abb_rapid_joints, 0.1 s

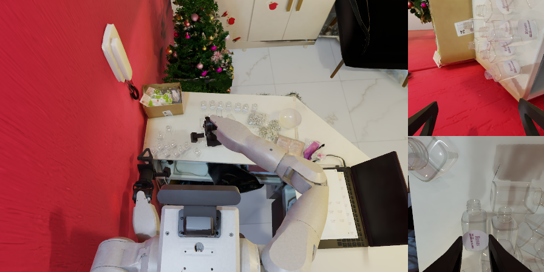R joints -51 -30 74 88 27 -48 82, 547 -30 41, -1 -1 -100, 99 14 -2, 29. L joints -29 -10 10 -125 -94 -12 27, 444 260 100, 92 4 -39, -39 -1 -92, 90. Camera 20 -21 1372, 39 3 -92, 4 -100 -1
T_ROB_R: MoveAbsJ [-50.8,-29.8,74.4,87.9,27.3,-47.6,81.7], vmax, fine, tool0;
T_ROB_R: g_MoveTo 28.7;
T_ROB_L: MoveAbsJ [-29.2,-10.4,9.7,-124.6,-93.9,-11.9,26.6], vmax, fine, tool0;
T_ROB_L: g_MoveTo 89.6;

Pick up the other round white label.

T_ROB_R: MoveAbsJ [-50.1,-29.8,74.2,88.1,27.4,-47.6,81.2], vmax, fine, tool0;
T_ROB_R: g_MoveTo 24.8;
T_ROB_L: g_MoveTo 89.5;
